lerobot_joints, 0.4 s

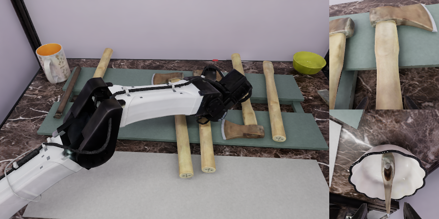R joints -2 98 72 -77 8 -33, 246 -446 107, -23 -11 -97, 48 -88 -1, 47. L joints -57 158 141 -40 -43 -39, 440 -56 44, 78 5 -62, -2 -99 -10, 42. Camera -120 30 562, 71 4 -70, 5 -100 -1
{"right_j1.pos": -2.0, "right_j2.pos": 97.6, "right_j3.pos": 72.2, "right_j4.pos": -77.4, "right_j5.pos": 8.4, "right_j6.pos": -33.0, "right_grip.pos": 50, "left_j1.pos": -57.3, "left_j2.pos": 158.4, "left_j3.pos": 140.8, "left_j4.pos": -40.0, "left_j5.pos": -43.2, "left_j6.pos": -39.5, "left_grip.pos": 45}

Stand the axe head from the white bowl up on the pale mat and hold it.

{"right_j1.pos": -2.0, "right_j2.pos": 97.6, "right_j3.pos": 72.2, "right_j4.pos": -77.4, "right_j5.pos": 8.4, "right_j6.pos": -33.0, "right_grip.pos": 51, "left_j1.pos": -66.0, "left_j2.pos": 137.3, "left_j3.pos": 120.0, "left_j4.pos": -43.6, "left_j5.pos": -44.0, "left_j6.pos": -36.2, "left_grip.pos": 46}
